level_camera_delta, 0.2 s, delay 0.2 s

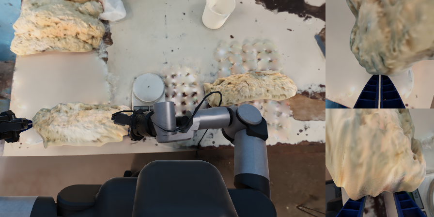R -138 827 116, -56 83 10, 19 1 98, 45. L -556 834 123, 34 90 27, 25 19 -95, 3. Camera 906, 1 97 22, 100 -1 0

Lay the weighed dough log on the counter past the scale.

R457520475500497505501 L483531487500500496499
